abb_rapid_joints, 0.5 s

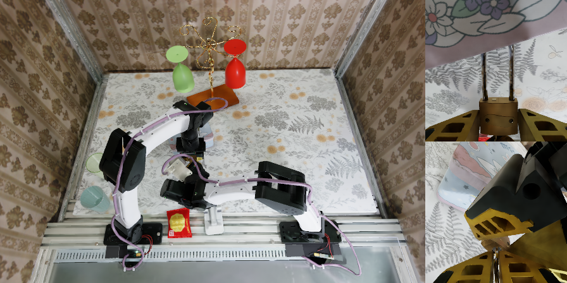R joints 77 118 74 -15 60 12, 230 98 82, 90 7 -44, 36 -70 62, 2. L joints -39 109 85 -72 4 -38, 255 100 77, -14 1 -99, 4 -100 -1, 28. Camera -165 6 938, 49 2 -87, -1 -100 -3
T_ROB_R: MoveAbsJ [76.9,117.8,73.7,-15.0,59.5,12.4], vmax, fine, tool0;
T_ROB_R: g_MoveTo 2.2;
T_ROB_L: MoveAbsJ [-39.2,109.1,85.1,-72.3,4.4,-37.9], vmax, fine, tool0;
T_ROB_L: g_MoveTo 28.2;

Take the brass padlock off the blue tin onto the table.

T_ROB_R: MoveAbsJ [77.4,117.1,73.5,-16.1,59.7,32.4], vmax, fine, tool0;
T_ROB_R: g_MoveTo 0.0;
T_ROB_L: MoveAbsJ [-39.5,108.1,84.6,-72.9,4.9,-37.9], vmax, fine, tool0;
T_ROB_L: g_MoveTo 0.0;
